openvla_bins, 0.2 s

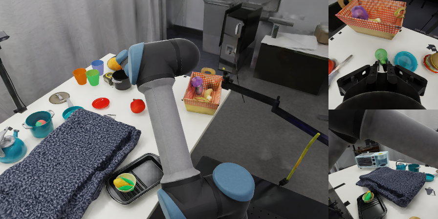R -27 -72 1380, 59 62 52, 0 64 -77, 18. Camera 892, 0 -77 -64

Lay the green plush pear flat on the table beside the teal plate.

128 132 131 128 128 128 1
